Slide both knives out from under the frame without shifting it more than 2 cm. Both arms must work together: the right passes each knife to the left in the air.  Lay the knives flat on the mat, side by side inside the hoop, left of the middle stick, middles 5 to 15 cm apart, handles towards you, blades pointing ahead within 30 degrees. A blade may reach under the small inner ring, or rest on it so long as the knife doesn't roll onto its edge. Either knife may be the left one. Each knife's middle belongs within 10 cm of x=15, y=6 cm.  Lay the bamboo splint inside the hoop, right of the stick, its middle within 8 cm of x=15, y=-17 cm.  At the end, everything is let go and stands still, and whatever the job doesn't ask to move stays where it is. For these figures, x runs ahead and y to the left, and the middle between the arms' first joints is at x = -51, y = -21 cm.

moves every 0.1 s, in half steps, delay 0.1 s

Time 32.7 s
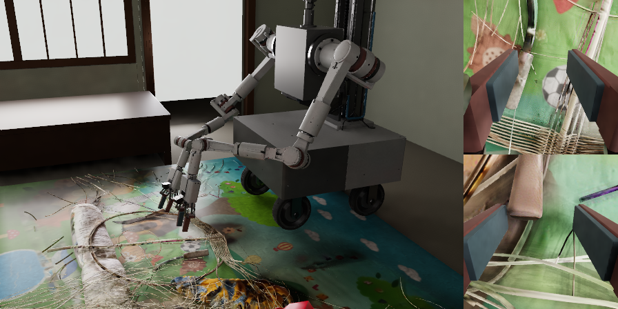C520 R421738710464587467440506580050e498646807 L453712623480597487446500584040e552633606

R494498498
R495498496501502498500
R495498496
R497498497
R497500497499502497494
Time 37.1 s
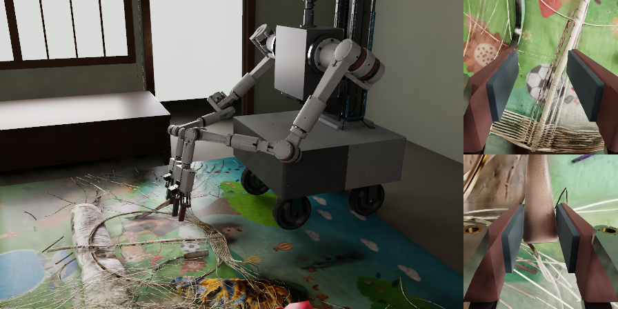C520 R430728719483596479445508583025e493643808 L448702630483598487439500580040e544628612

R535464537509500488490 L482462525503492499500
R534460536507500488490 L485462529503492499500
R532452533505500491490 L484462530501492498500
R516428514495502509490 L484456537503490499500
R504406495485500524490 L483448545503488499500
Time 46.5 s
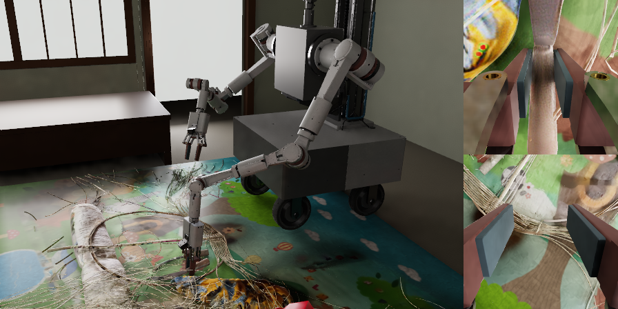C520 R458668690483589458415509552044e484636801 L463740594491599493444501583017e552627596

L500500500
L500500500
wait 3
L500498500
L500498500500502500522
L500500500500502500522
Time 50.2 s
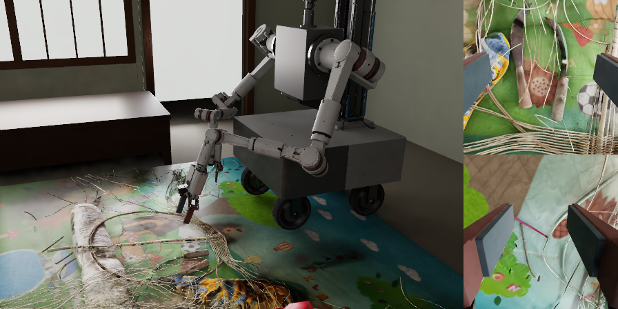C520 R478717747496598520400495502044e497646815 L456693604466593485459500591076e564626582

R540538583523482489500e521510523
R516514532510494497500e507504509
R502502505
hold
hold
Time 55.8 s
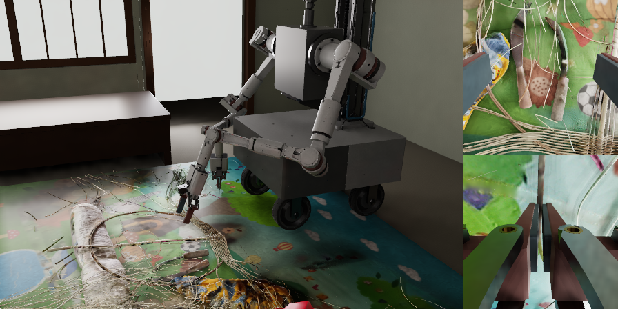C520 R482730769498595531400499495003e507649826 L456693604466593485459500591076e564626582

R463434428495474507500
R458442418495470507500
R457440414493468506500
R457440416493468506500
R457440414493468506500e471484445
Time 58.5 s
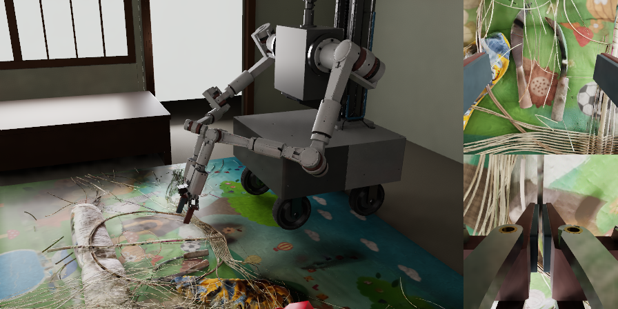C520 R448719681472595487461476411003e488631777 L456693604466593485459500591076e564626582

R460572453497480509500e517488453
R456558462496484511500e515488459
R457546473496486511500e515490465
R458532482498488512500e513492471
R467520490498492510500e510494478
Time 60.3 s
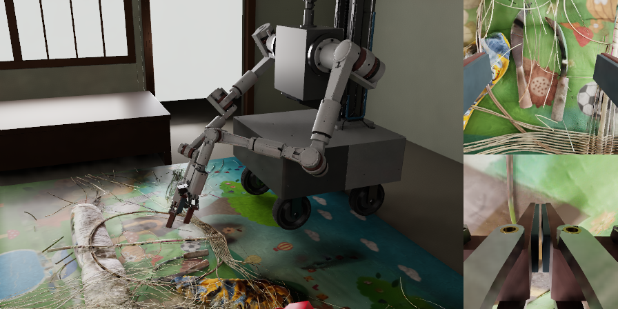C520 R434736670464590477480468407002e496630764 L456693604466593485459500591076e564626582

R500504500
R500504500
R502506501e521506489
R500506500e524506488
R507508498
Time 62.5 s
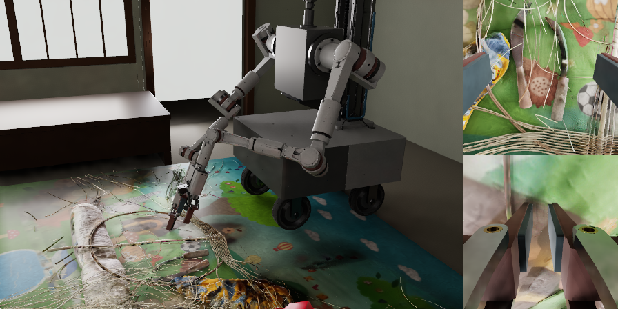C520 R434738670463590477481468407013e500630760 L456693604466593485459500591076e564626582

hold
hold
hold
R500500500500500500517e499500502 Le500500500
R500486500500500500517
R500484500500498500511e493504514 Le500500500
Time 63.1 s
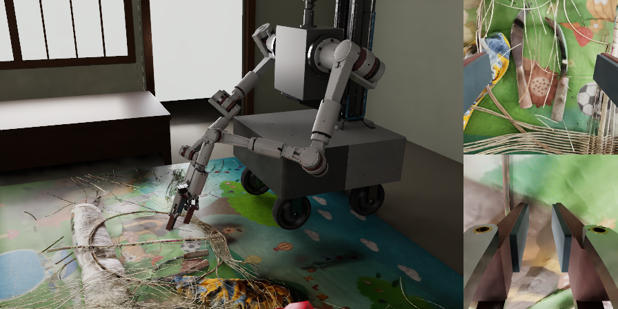C520 R434737670464590477481469407028e499630761 L456693604466593485459500591076e564626582

R497480501
R499486502
R500496500
hold
hold
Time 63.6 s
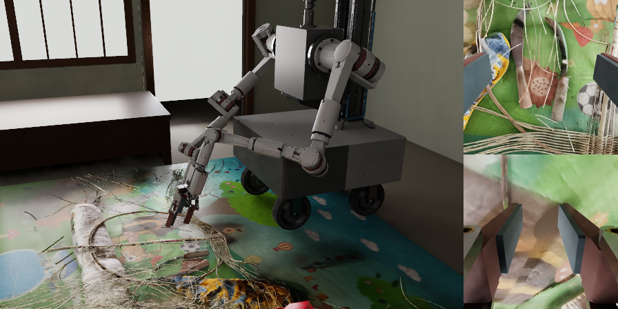C520 R434734670464590477482469407030e496630765 L456693604466593485459500591076e564626582

R489480496498502499500e488494504
R471436487495504502500e458484521
R462396488494502504500e428472539
R478390502499498502500e414460547
R496414522504498500500e421458545
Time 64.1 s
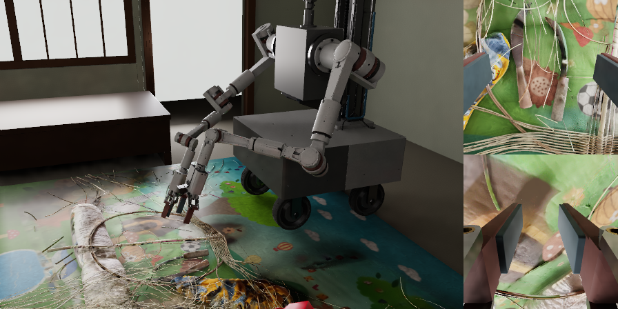C520 R430717668464590475480466408030e488627769 L456693604466593485459500591076e564626582

R504450523506496500500e448470532
R501482513e479488516
R499498504
hold
hold
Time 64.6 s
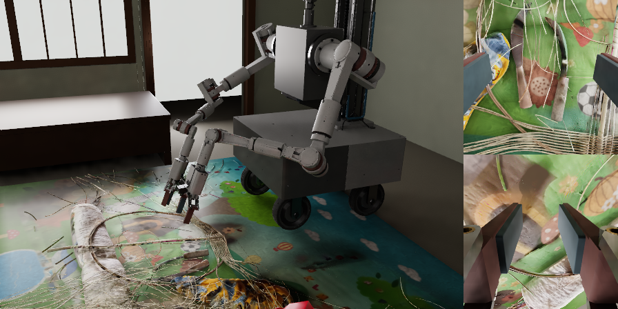C520 R431710671464590477481469407030e479622775 L456693604466593485459500591076e564626582

hold
R502502501498504499500e501502503
R506510500493510495500e502504505
R510518502490520488500e502506507
R513526505485530482500e504508506
R516532504482538480500e505512508
R519538505479546475500e507514509
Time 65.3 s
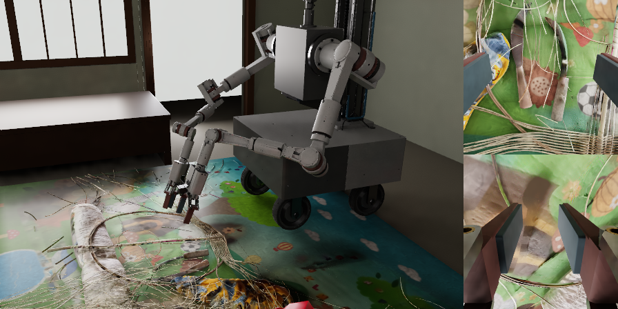C520 R433715671470592474457462418030e480624776 L456693604466593485459500591076e564626582

R522540504478550473500e509514510
R521542506479556471500e508514512
R521542508478560468500e508516512
R517538506478560468500e510516514
R514538509480560467500e510516514
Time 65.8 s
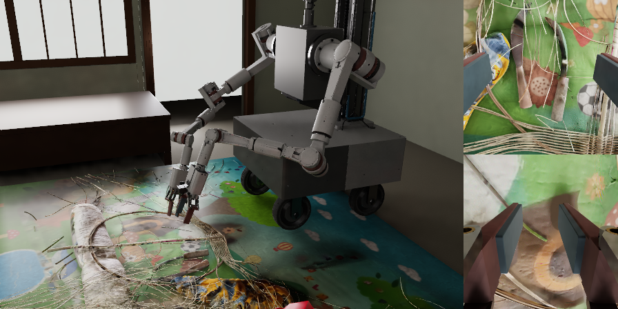C520 R439726672481592467413468462030e482628779 L456693604466593485459500591076e564626582

R512534509481558470500e510514512
R510532508483556470500e510514512
R507530509484552473500e509512510
R504524508488544476500e507510509
R504520508491536479500e506508507
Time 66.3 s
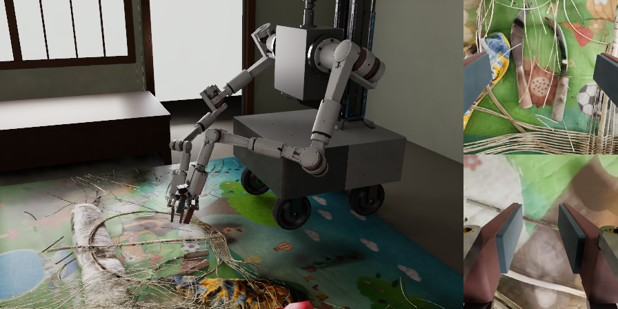C520 R441734674488591460401493513030e484631782 L456693604466593485459500591076e564626582

R502514505494528487500e504506506
R501508503496516492500e503504503
R501504503499506497500e501502503
hold
hold
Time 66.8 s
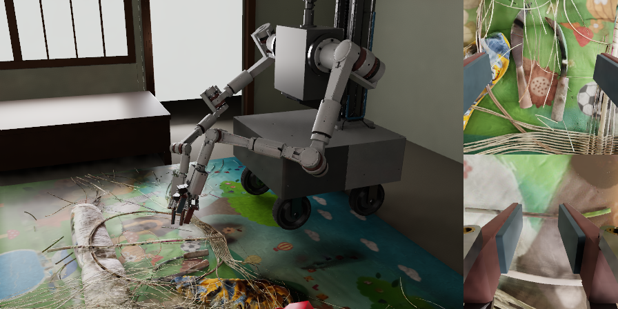C520 R441735674488590459404500527030e485632783 L456693604466593485459500591076e564626582

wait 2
R500502500
R500504500
R501504498
R500506500e524516492
R500506500e529520491
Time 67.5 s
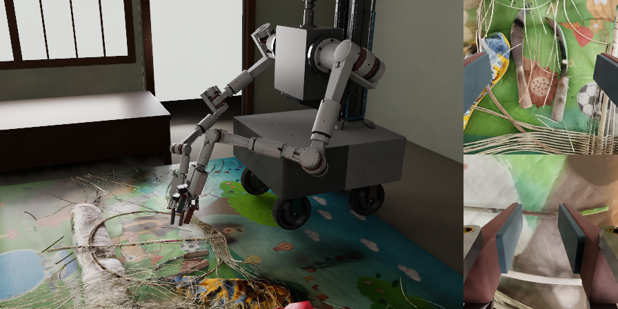C520 R440736675487590459404498527030e486632783 L456693604466593485459500591076e564626582

R505506498
R503504499
R500504500
R500504500e522512491
R500504500e528514489
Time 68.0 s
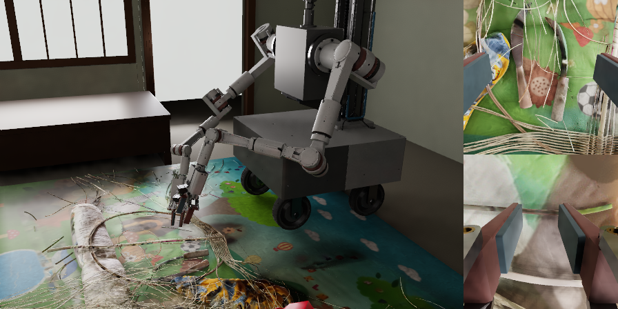C520 R440738675487590459404498527030e490635781 L456693604466593485459500591076e564626582

R507506498
R503504499
R500506500
R500506500
R500504500
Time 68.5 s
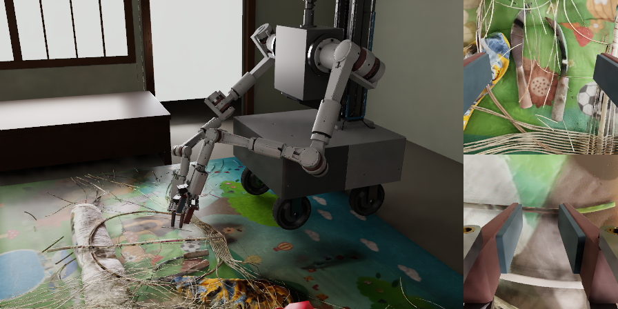C520 R441739675488590459404499528030e493636780 L456693604466593485459500591076e564626582

R500504500e514504492
R500504500e514504492
R503502499e501500498 Le500500500
R500500500
hold
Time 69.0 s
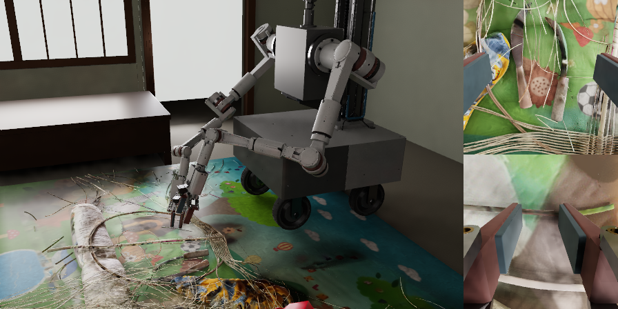C520 R440739675488590459404499527030e494637779 L456693604466593485459500591077e564626582

R502498501
hold
hold
hold
hold
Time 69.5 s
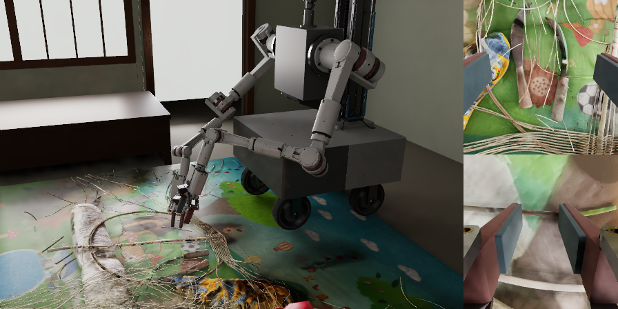C520 R441739675488590459404500528030e494636779 L456693604466593485459500591077e564626582

R496500494
R493500489
R494500487
R494500487
R496500488
R502504484e508492473
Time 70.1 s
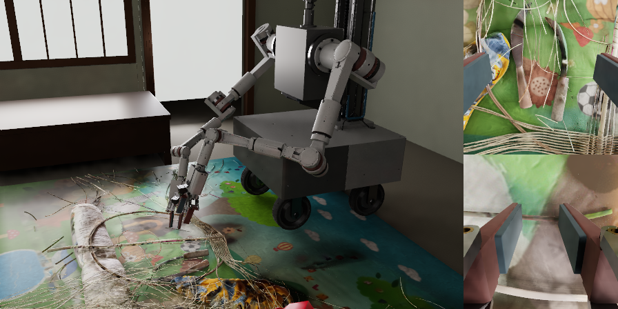C520 R439739673487590459404499528030e494635775 L456693604466593485459500591077e564626582

R498502489
R496500492
R496500492
R498500493
R498500495
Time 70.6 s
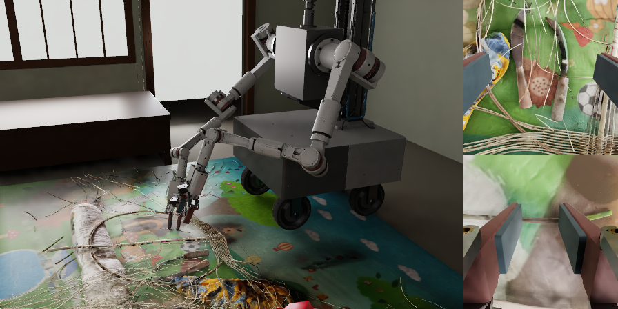C520 R438739670488590459404500528030e494633771 L456693604466593485459500591077e564626582

R498500495
R498500495
R500500496
R499500497
R498500495
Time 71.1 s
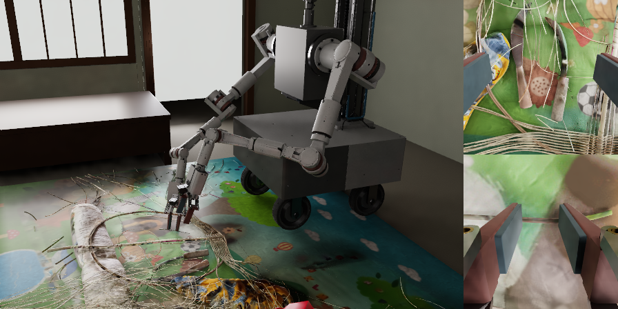C520 R438739669488590459404500528030e494631769 L456693604466593485459500591077e564626582

R498500495
R498500495
R497500497
R500498496
R500500496
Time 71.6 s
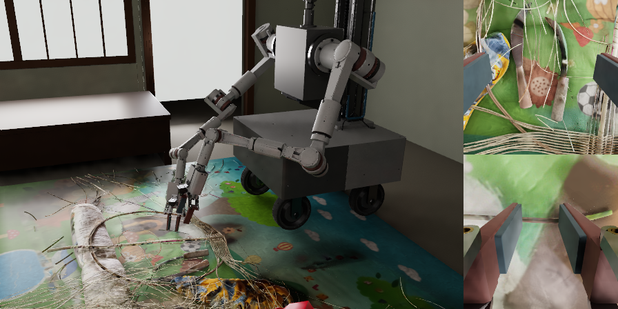C520 R437739668488590459404500528030e494630766 L456693604466593485459500591077e564626582

R498500495
R497500497
hold
hold
hold
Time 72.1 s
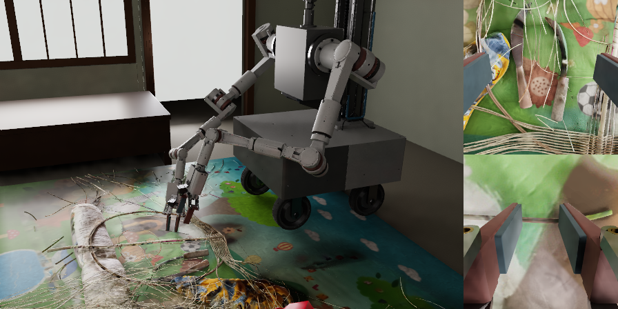C520 R437739667488590459404500528030e493629766 L456693604466593485459500591077e564626582

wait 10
R502478501
R501456503503500499500
R496432505507498498514
R495416502510498497514
R493406495507500498526
R495406496507500498518
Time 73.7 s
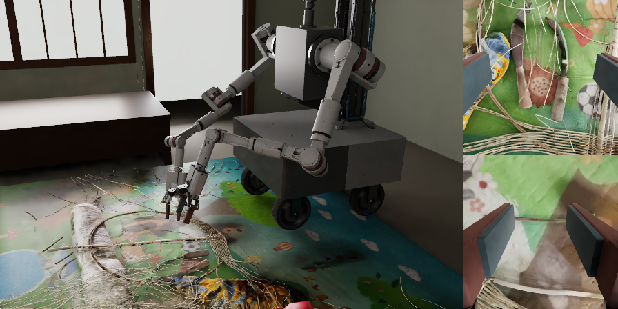C520 R438721667491593464404501527049e489628771 L456693604466593485459500591077e564626582

R494446498504500501511
R495484496
hold
hold
hold
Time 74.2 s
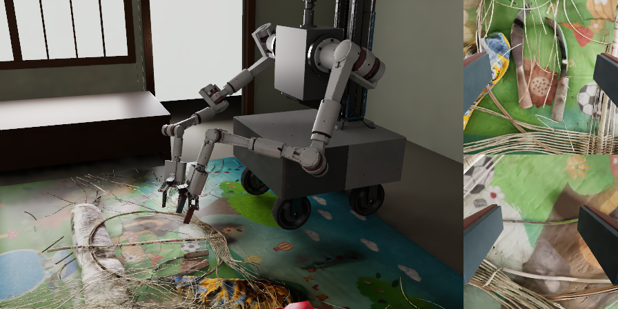C520 R437714667490593466404500527060e486626771 L456693604466593485459500591077e564626582

hold
hold
hold
hold
hold
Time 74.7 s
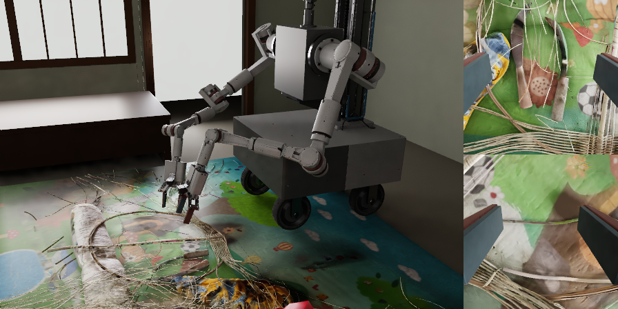C520 R437714667490593466404500527060e486626771 L456693604466593485459500591077e564626582

hold
hold
hold
hold
hold
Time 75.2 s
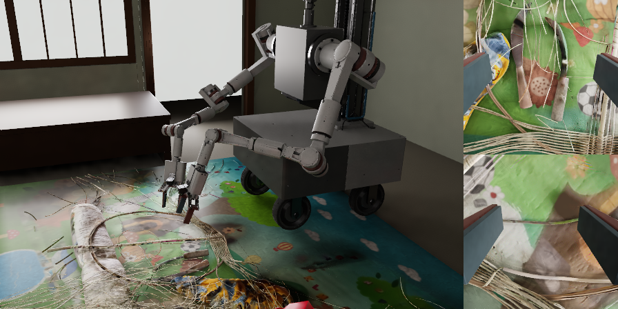C520 R437714667490593466404500527060e486626771 L456693604466593485459500591077e564626582

done
